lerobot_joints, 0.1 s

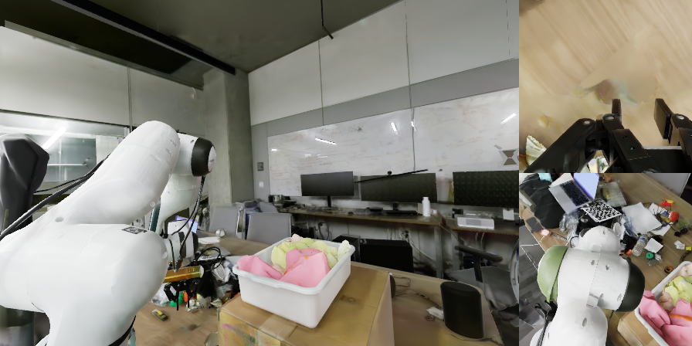R joints 23 41 18 -117 -30 154 12, 420 400 111, 0 -1 -100, -79 62 0, 35. Camera -89 -382 616, 81 58 1, 58 -81 -6
{"j1.pos": 23.2, "j2.pos": 41.1, "j3.pos": 17.9, "j4.pos": -116.6, "j5.pos": -29.6, "j6.pos": 154.1, "j7.pos": 12.5, "grip.pos": 40}

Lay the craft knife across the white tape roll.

{"j1.pos": 25.5, "j2.pos": 47.9, "j3.pos": 19.7, "j4.pos": -107.4, "j5.pos": -31.1, "j6.pos": 150.8, "j7.pos": 5.9, "grip.pos": 40}
